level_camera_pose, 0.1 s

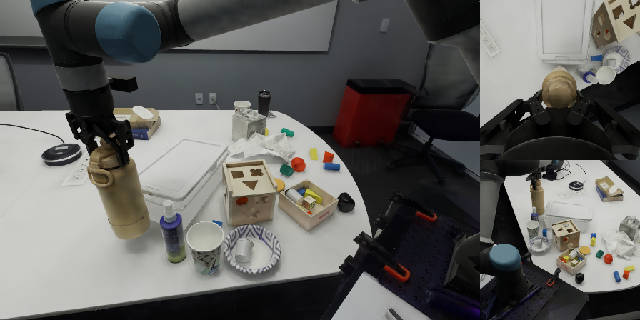R -271 302 447, 0 100 0, 94 -1 -34, 69. Camera 590, 2 56 83, 100 -4 0
R432575362500600500594499466069

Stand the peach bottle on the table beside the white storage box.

R432588361500600500594500466029
